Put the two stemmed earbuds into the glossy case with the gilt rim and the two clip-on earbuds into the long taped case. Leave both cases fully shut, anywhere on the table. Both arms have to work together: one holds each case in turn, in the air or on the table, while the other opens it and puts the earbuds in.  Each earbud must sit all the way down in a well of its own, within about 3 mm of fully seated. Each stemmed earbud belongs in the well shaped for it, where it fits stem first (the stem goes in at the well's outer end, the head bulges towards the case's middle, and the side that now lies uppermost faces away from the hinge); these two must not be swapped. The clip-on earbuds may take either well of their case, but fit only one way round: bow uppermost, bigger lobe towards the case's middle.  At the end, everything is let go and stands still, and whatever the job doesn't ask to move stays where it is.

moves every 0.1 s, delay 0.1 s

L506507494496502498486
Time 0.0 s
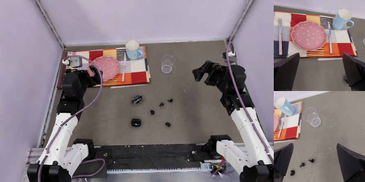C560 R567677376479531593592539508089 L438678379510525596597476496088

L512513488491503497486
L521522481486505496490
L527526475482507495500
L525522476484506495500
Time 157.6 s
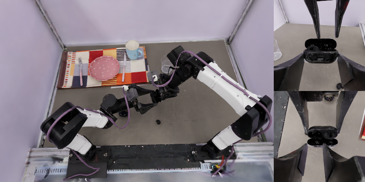C560 R515683347432571484477500597032 L510690348596486525526505404067

R495494504504500503500 L502506495499503502490
R495495504503500503500 L502506496499503502490
R495496503503500502500 L502506498
R496498503 L501505499
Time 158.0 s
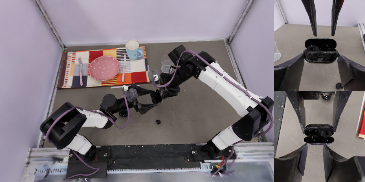C560 R516682348431572487478497597032 L511689347596486523524505403067

R497499502 L501504500
R497499500 L501504500
R498500499 L501503501
L500502501
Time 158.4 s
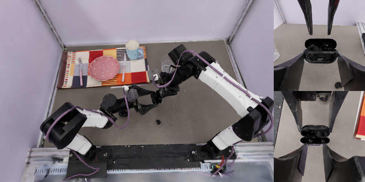C560 R515681349431571488478495597032 L511690347597487522523505403067

R499501498
R500501498
hold
hold
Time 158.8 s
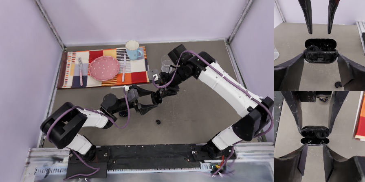C560 R515681349431571488478494597032 L511691347597487522523505403067

hold
R499502496499500500504
R497504494
R495507490
R495510488
R497510490
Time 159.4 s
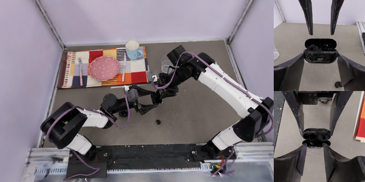C560 R513681347430571488477494597036 L511691347597487522523505403067

R497510493
R497510495
R497512495
R497513496
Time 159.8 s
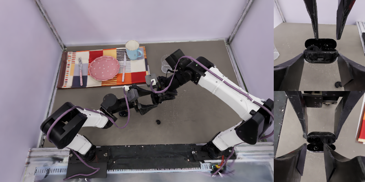C560 R512682345430570488477494597036 L511691347597487522523505403067

R497513498
R498512499
R498511500
R499508500
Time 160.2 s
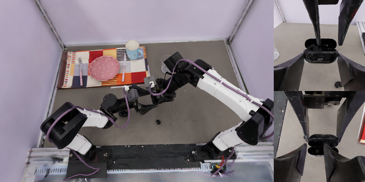C560 R511685344430571488477495597036 L511691347597487522523505403067

R500507500
R501507499
R502507499
R502507498
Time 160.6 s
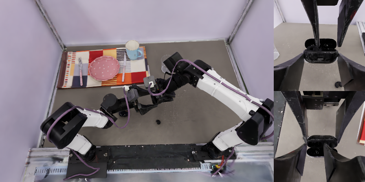C560 R511685344430570488477494597036 L511691347597487522523505403067

R502506498
R501503499
hold
hold
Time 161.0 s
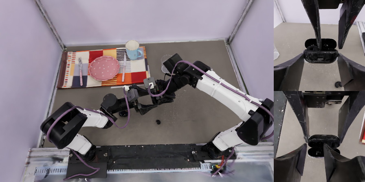C560 R511687344431571487478495597036 L511691347597488522523505403067

hold
R500500500501500500485
R500500500501500500485
R500500500501500500488
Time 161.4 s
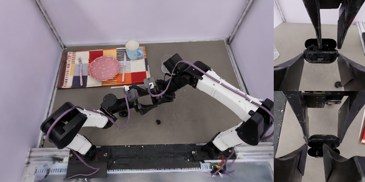C560 R511687344431571488478495597027 L511691347597488522523505403067

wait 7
R500499501
R500498502
R501499502
R501499502
hold
R500500502
hold
hold
hold
hold
R500500501500500501511
R500500501500500501511
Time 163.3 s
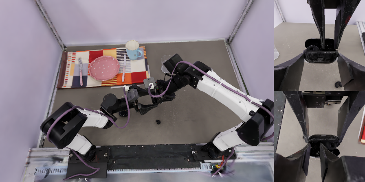C560 R511687344431571488478494597022 L511691347597488522523505403067

R500500501500500500508
R499500500
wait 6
R501497501
R503493501
R505488502
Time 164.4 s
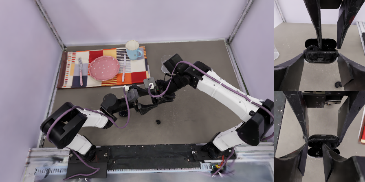C560 R511687344431571488478494597031 L511690347597487522523505403067

R508485502
R509486505
R509489507
R508494506497498499500
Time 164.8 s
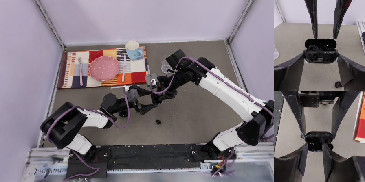C560 R512681347430570491479491597031 L511690347597487522523505403067

R506497504497498499500
R504499498496497500500
R502499495497497501500
R500499494497497501500
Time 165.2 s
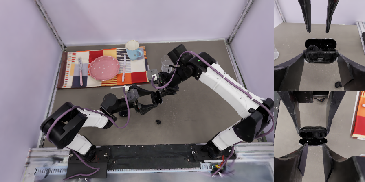C560 R514680350431571492479491597031 L511690347597487522523505403067

R500499494497498501500
R500500494497498501500
R499499495497498501500
R499499496
